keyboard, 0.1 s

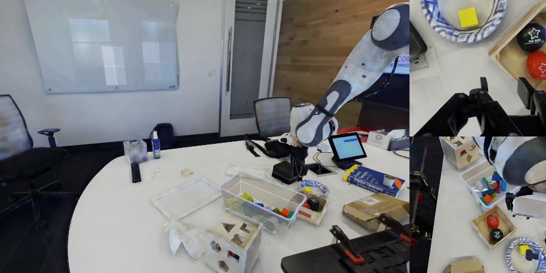R 446 523 890, 13 99 4, 5 3 -100, 43. Camera 662, 1 35 94, 100 -1 0

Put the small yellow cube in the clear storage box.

> d11 f3 w6 q1 l1 x1
